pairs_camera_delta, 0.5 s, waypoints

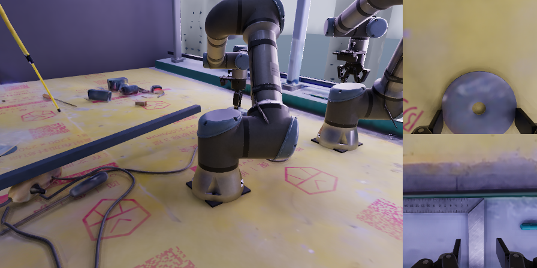R 689 -216 1356, 0 92 39, -60 -31 74, 47. L 189 -129 1536, -1 92 39, 27 -37 89, 87. Camera 477, 0 -92 -39

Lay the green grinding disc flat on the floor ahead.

R: position x=+0 y=+0 z=+0 rotation rx=+0.1 ry=+0.1 rz=-0.1 grip=+1 | L: position x=+5 y=+3 z=+0 rotation rx=+0.1 ry=-0.4 rz=-0.4 grip=+1
